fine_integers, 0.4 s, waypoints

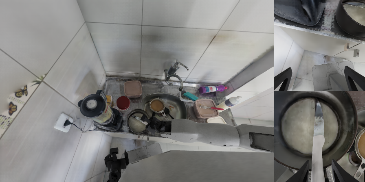R 319 -83 226, 39 24 -89, 68 -73 10, 39. L 189 168 257, 64 -9 -76, -13 -99 1, 89. Base. Head -15 60. Camera 175 43 1035, 48 -12 -87, -26 -97 0
31913,-8329,22602,-27632,-11191,-7080,3909,18878,16832,25679,28919,-1852,10624,8930,0,0,0,-2644,10554

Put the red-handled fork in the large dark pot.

31743,-8656,25106,-27629,-11087,-7209,3964,18883,16847,25651,28917,-1847,10648,8931,6,15,6,-2643,10572
